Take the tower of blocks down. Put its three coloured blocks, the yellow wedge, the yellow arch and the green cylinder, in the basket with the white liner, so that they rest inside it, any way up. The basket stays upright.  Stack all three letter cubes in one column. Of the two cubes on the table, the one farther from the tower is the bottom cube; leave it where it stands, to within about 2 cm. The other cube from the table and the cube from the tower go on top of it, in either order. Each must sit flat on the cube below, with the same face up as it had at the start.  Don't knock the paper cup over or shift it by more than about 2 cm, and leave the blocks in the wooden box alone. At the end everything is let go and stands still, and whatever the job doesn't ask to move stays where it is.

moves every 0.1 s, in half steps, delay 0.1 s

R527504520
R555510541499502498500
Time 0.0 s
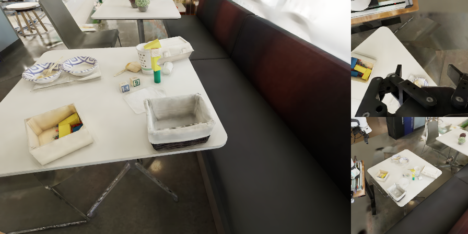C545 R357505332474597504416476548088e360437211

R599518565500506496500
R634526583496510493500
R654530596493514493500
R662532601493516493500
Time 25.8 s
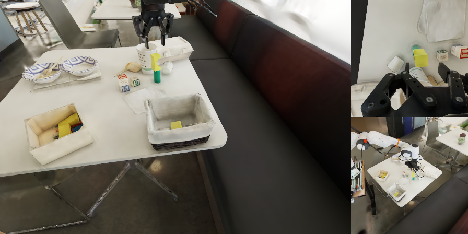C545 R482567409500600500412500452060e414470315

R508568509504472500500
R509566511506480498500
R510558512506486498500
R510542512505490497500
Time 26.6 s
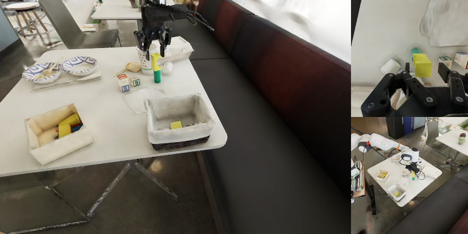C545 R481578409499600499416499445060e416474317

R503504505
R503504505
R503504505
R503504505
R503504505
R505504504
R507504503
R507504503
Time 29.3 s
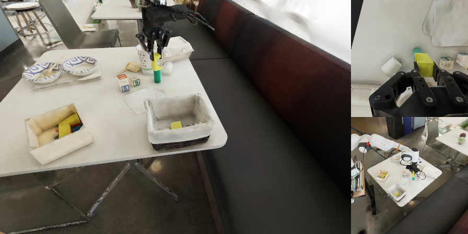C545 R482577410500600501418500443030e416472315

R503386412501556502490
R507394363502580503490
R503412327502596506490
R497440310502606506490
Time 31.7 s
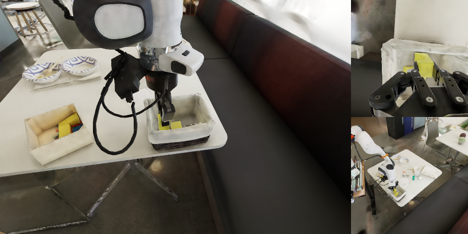C545 R493591337502600500471501596030e413448297

R490496492500506504490
R490496492500506504490
R490496492500506504490
R490496492500506504490
R490496492500506504490
R493496493500506504490
R494496494
R497494495
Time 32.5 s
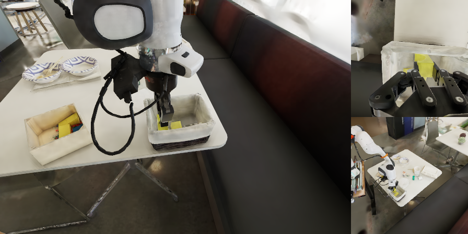C545 R492591336500600500474500596030e413448297

R498494497
R499494498
R497494499
R497496499
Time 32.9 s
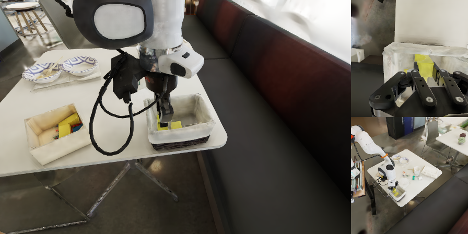C545 R492590336499600500474500597030e413448297

hold
hold
hold
hold
hold
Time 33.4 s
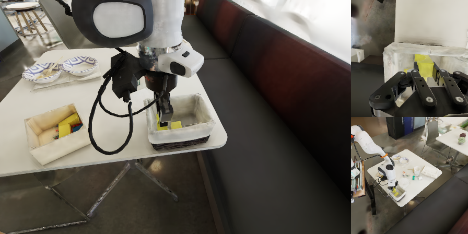C545 R492590335499600500474500597030e413448296

hold
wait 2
R504502502501498497514
R504504502501498497514
R503502501501498497514
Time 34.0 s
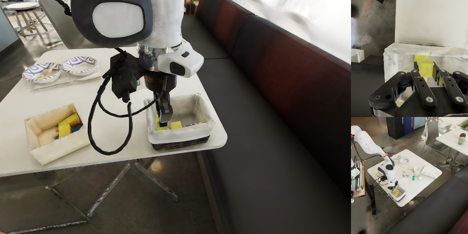C545 R492590335499600500474500597030e413448296

R501500502499498498513
R493472497497500499505
R486444493
R483400504499488498500
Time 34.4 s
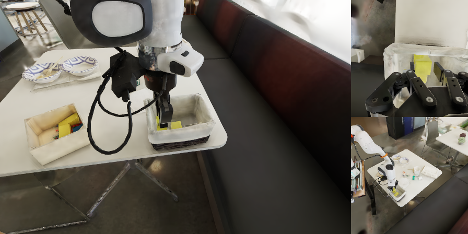C545 R491588336499600500475500597043e411446295

R482366516501474497500
R481368567505458492500
R479384611508446490500
R484440653510436486517
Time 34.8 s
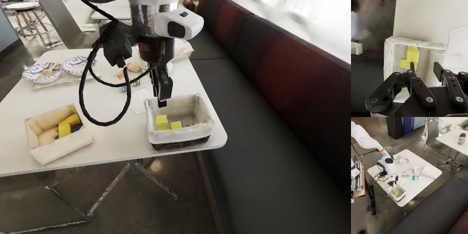C545 R490569343502600503461498592043e405440292

R494490680511430481517
R498522686510424479514
R503538686512422478505
R505546682512422478500
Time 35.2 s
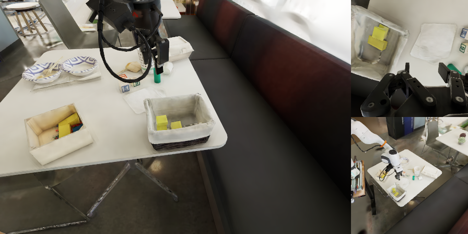C545 R484564369507599513432495573060e403440294

R507546681513424480500
R511552669513432482500
R515558657511440484500
R521568634510452486500
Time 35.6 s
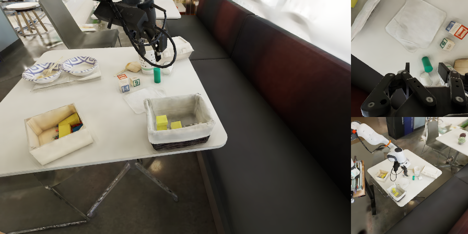C545 R479568392508597521411497546060e406447302

R526576614509462487500
R532580587508470490500
R533578567506476491500
R533566548506484494500
